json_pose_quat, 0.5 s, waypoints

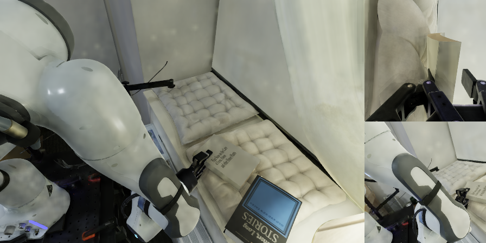R 569 10 94, 81 57 -9, 8 5 100, 40. Camera 369 -366 688, 19 69 -70, 96 -26 0
{"arm": {"position": [0.569, 0.010, 0.094], "rotation": [0.310, 0.341, 0.655, 0.599], "gripper": 0.040}}

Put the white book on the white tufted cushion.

{"arm": {"position": [0.572, 0.010, 0.086], "rotation": [0.296, 0.352, 0.680, 0.571]}}
